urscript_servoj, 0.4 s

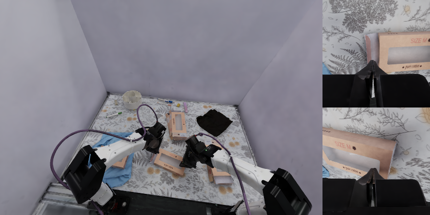R joints 41 91 53 -30 -6 59, 213 -51 48, 21 32 -92, -24 -90 -37, 0. L joints -36 92 62 -39 -3 -20, 263 108 69, 32 -18 -93, -28 -96 8, 0. Camera -42 64 805, 66 4 -75, 10 -99 3
servoj([0.7208, 1.5844, 0.9230, -0.5245, -0.1134, 1.0364]) # right
rq_move(255) # right
servoj([-0.6344, 1.6019, 1.0799, -0.6798, -0.0458, -0.3439]) # left
rq_move(255) # left

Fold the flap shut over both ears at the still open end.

servoj([0.7181, 1.5966, 0.9096, -0.5542, -0.0914, 1.0246]) # right
servoj([-0.3821, 1.5565, 0.9497, -0.5290, 0.4010, -0.2540]) # left
rq_move(87) # left
